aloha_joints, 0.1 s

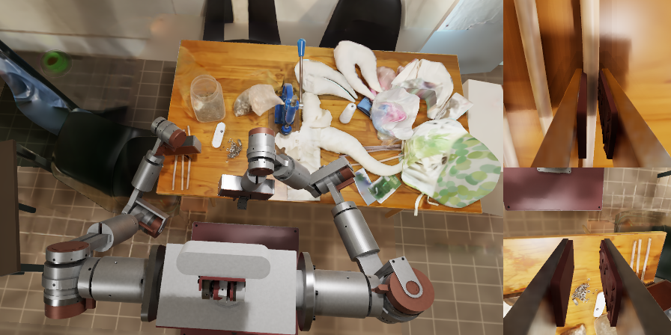R joints 164 -108 -126 -93 68 135 -89, 265 10 283, -3 22 -97, -1 97 22, 17. L joints -112 -97 117 -97 -13 114 -37, 492 246 18, 1 -16 -99, 7 -98 16, 6. Camera 28 -49 1312, 31 2 -95, 6 -100 0
[-1.949, -1.686, 2.043, -1.693, -0.227, 1.983, -0.653, 0.08, 2.861, -1.893, -2.194, -1.627, 1.189, 2.349, -1.555, 0.20]

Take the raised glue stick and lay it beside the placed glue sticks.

[-1.949, -1.686, 2.043, -1.693, -0.228, 1.983, -0.653, 0.20, 2.861, -1.893, -2.194, -1.627, 1.189, 2.349, -1.555, 0.19]
